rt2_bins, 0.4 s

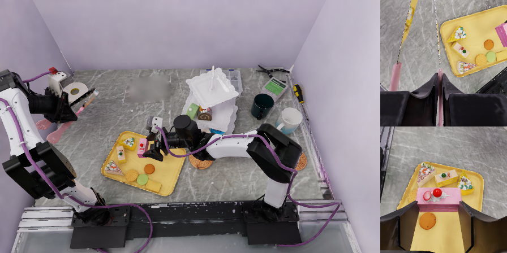R 216 144 146, 9 96 -25, 100 -9 2, 61. L 279 376 257, 46 -52 -72, -60 -78 17, 5. Camera -192 7 941, 52 -3 -85, -3 -100 2

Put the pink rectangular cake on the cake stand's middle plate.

0 113 53 166 102 128 129 198 128 128 128 128 128 128 255
